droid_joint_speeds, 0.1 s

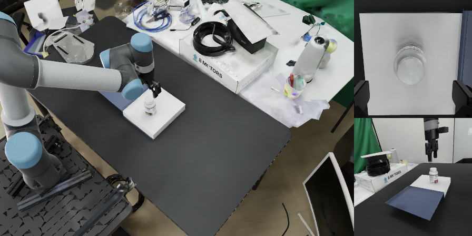R joints -204 -77 111 -124 -90 156, 529 -84 204, -1 0 -100, -1 100 0, 85. Camera -21 -758 1310, 40 37 -84, 67 -74 -1

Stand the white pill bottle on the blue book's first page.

[0.00, 0.00, 0.00, 0.00, 0.00, 0.00, 0.00]
